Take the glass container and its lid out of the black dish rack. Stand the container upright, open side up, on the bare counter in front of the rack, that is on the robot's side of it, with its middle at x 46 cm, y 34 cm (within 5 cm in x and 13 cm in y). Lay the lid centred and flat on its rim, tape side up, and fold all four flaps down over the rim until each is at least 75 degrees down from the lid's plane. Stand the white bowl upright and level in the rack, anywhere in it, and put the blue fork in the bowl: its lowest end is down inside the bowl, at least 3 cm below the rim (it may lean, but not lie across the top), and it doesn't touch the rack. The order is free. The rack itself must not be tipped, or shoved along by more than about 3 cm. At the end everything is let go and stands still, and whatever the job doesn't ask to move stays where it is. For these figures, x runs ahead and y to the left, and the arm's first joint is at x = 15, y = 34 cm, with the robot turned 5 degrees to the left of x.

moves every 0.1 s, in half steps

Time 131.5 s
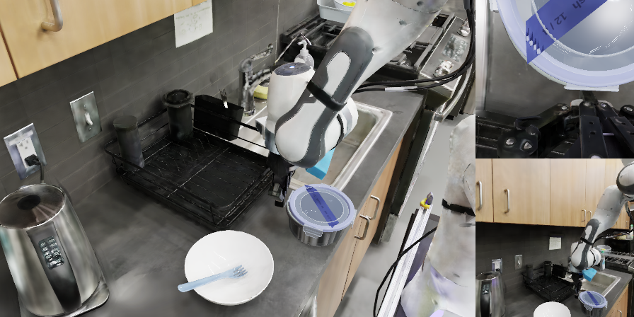C537 R523670430500600500464501407000e579517381

hold
hold
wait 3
R496480501
R491462502
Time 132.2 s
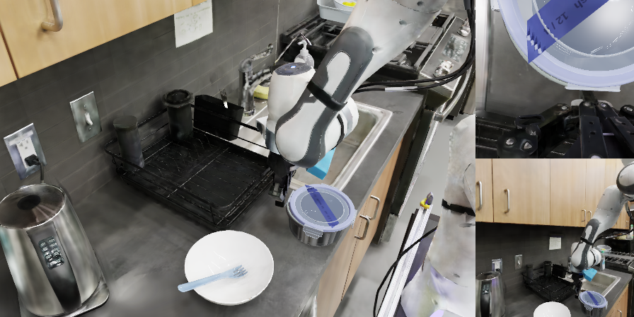C537 R523670430500600501464501407000e581517381

R496424501
R502390498
R534400490
R564422485
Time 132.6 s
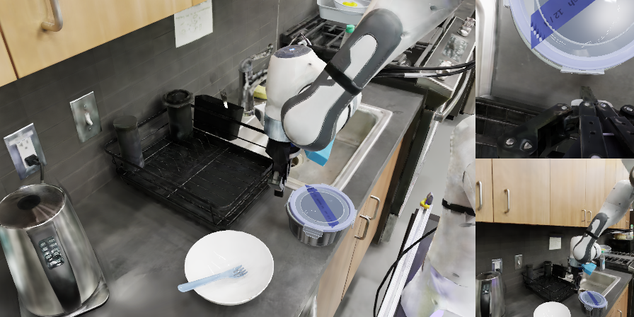C537 R522662429500600500465500406000e590515380

R568452484
R571480479
R567494478
R558500482
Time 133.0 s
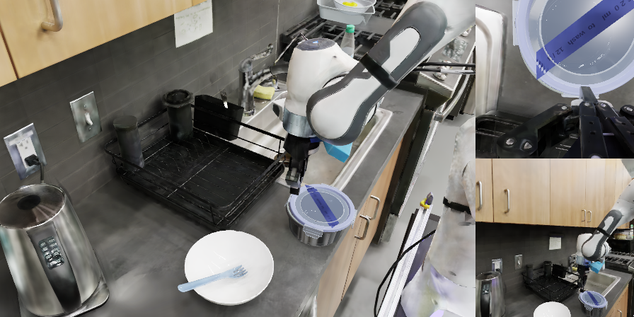C537 R531658426499600499465498406000e604515377

R540508491
R525512498
R513512506504504499500
R510512512504504499500
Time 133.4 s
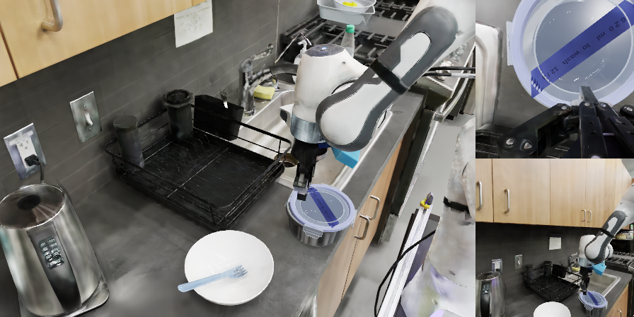C537 R534660424499600498465498406000e606515376

R510514514505504497500
R508512514505504497500
R508508514505502497500
R506506513505502497500
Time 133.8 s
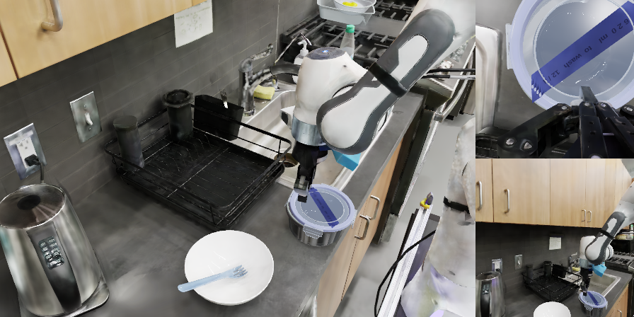C537 R535661424499600498464498407000e605515377

R506502513505502497500
R501502514
R499502518
R496502520
